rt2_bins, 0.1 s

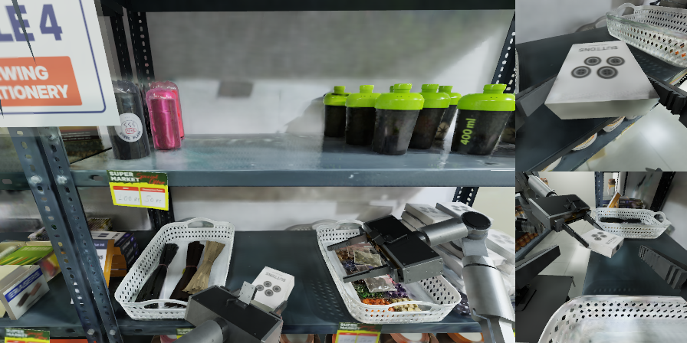R 549 -189 144, -4 95 -31, 100 4 1, 92. L 523 -15 67, 76 -47 -45, -51 -86 2, 87. Base. Camera 129 0 516, 94 0 -33, 0 -100 -1

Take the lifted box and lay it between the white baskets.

0 128 128 128 128 128 128 0 133 132 124 128 126 141 125 128 128 128
